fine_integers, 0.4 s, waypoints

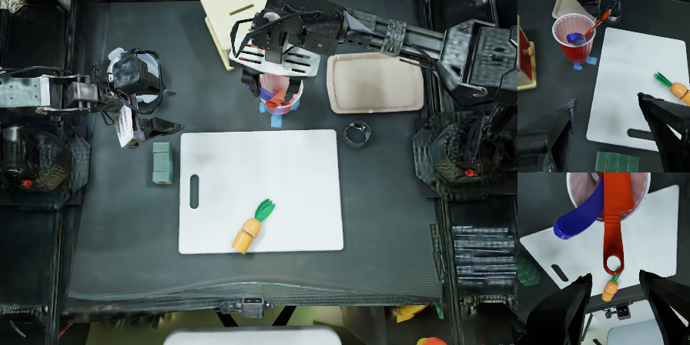R 81 -46 207, -19 0 -98, -27 -96 5, 45. L 49 134 229, 11 -78 -62, -97 -22 10, 62. Camera -223 -18 982, 20 0 -98, -2 -100 0
8129,-4589,20708,30696,-4345,-2912,4481,4906,13393,22940,18977,-14433,8220,6160

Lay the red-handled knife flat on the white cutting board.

9930,-4579,20833,30853,-4490,-2978,4482,7274,14411,23084,21836,-15083,6666,6160
